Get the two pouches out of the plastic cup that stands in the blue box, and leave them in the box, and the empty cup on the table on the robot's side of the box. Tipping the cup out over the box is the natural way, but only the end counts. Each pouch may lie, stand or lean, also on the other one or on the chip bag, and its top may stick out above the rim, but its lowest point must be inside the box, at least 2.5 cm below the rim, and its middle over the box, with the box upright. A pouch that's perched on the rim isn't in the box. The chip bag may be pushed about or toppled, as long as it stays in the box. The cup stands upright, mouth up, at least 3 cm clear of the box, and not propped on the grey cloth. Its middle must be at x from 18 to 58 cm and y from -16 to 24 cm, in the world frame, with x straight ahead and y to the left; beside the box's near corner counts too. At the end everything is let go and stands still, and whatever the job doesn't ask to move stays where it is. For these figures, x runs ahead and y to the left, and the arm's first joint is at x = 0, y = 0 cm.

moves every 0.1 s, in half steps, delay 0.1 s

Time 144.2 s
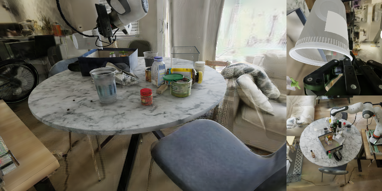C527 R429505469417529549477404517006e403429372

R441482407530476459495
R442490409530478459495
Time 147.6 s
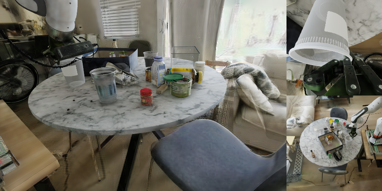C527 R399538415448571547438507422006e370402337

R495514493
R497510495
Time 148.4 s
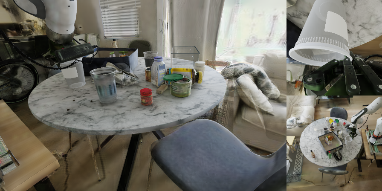C527 R398541414449572547439508421006e370402338

hold
hold
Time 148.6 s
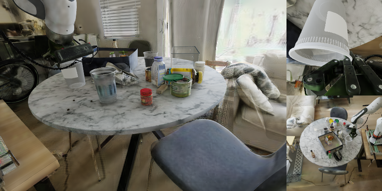C527 R398541414449572547439508421006e370402338

R497498500500500500525
R497498500500500500525
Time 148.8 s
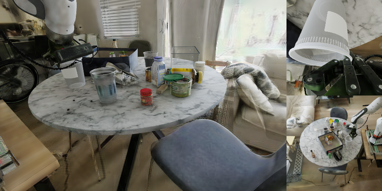C527 R398541414449572547439508421006e370402338

R499498498500500500524
R499498498500502500519
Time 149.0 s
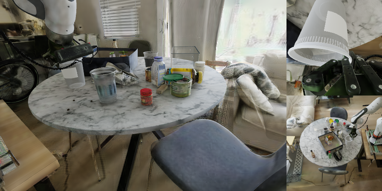C527 R398541414449572547439508421016e370402338

R500496500500502500509
R501496502
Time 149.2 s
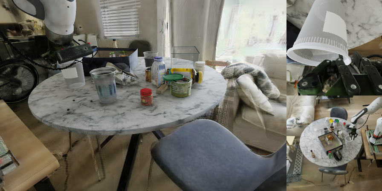C527 R398541414449572547439508421030e370402338

R501494502
R501496502
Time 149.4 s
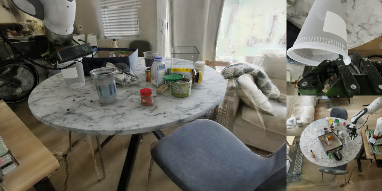C527 R398541414449572547439509421030e370402338

hold
hold
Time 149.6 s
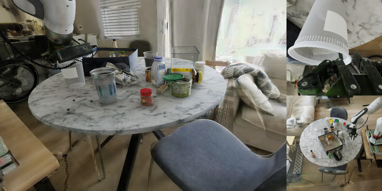C527 R398540414450572548439509421030e370402338

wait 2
R503478498
R505454497
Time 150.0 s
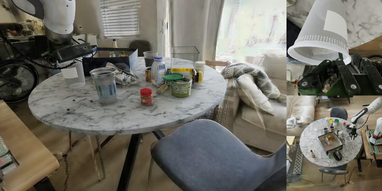C527 R398540414450572548438509422030e369401337

R512432489
R517416478
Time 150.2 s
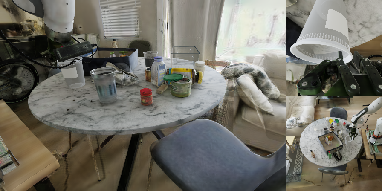C527 R399537415451572548438509422030e368401335

R526398464500498503523
R535388453500498503523
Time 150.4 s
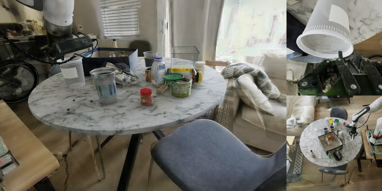C527 R400533414451573548438509422032e365401331

R528414460500498503520
R519444472500498503509
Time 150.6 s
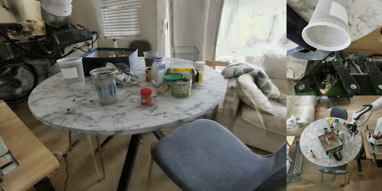C527 R403524411451572549437510423053e361400325

R504474482
R498494487496494505500
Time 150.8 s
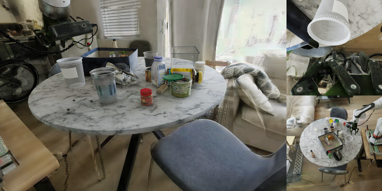C527 R404520410452572550437511423054e359400322

R497502485493494505500
R498502487493494505500
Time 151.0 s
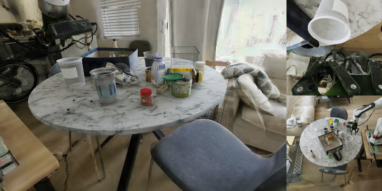C527 R404520410451572550437511423053e358400322

R502502489495496503500
R505500494
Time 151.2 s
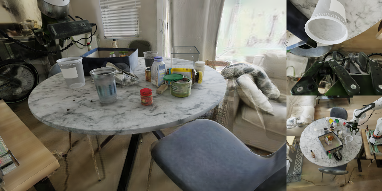C527 R403520409450572548438509422053e358400322

R507500500
R507500503
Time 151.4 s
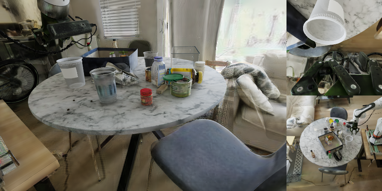C527 R403520408449572548438508422053e359400322

R505500504
hold
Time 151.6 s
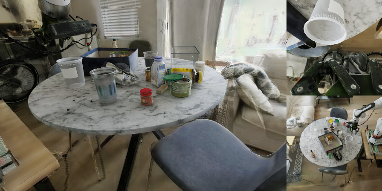C527 R404520408449572547439508422053e359400322

hold
hold
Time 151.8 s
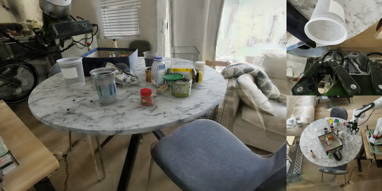C527 R404520409449572547439508422053e359400323

hold
hold
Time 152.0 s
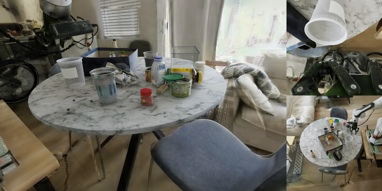C527 R404520409449572547439508422053e360400323

hold
hold
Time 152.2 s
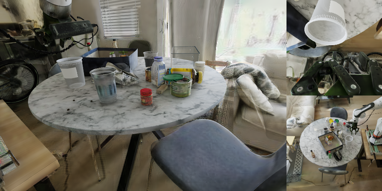C527 R404520409449572547439508422053e360400323

hold
hold
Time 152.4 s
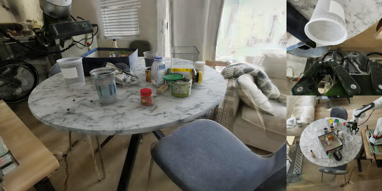C527 R404520409449572547439508422053e360400323

hold
hold
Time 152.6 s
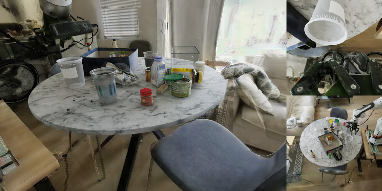C527 R404520409449572547439508422053e360400323

hold
hold
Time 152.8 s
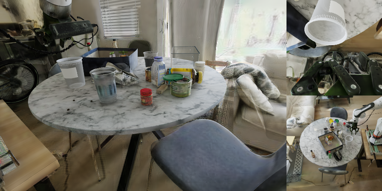C527 R404520409449572547439508422053e360400323

hold
hold
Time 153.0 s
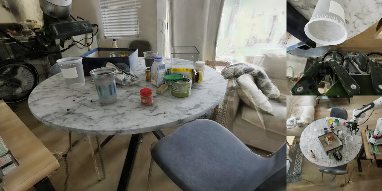C527 R404520409449572547439508422053e360400323

done
